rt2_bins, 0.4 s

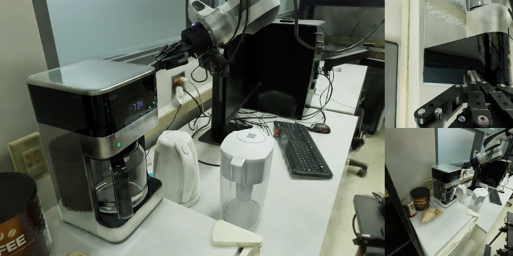R 739 -87 477, 64 63 -44, -70 71 0, 0. Camera 407 512 654, 31 -84 -44, -94 -35 0

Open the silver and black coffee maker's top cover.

0 128 131 146 128 128 128 254
